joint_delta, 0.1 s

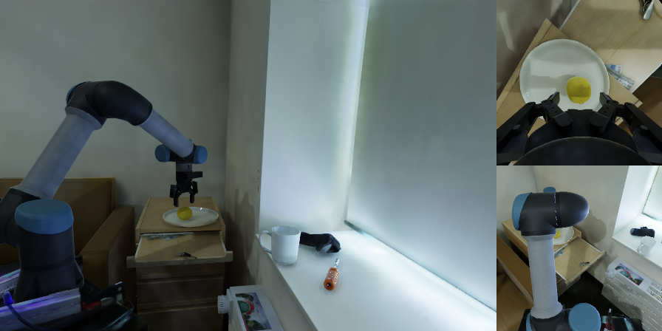R joints -170 -53 84 -120 -90 101, 659 246 122, -1 0 -100, -100 3 1, 85. Camera -284 -845 508, 79 60 -14, 61 -79 2

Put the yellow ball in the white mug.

R501504495503500500501
